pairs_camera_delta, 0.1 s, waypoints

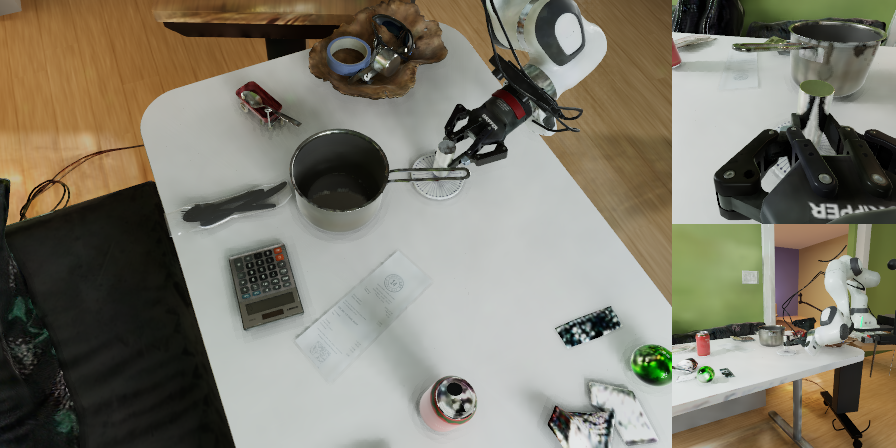R 207 -123 929, -78 62 2, -57 -72 39, 32. Camera 823, 1 -46 -89

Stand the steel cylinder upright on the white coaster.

position x=-1 y=+5 z=+7 rotation rx=+0.1 ry=-2.1 rz=+0.9 grip=-32
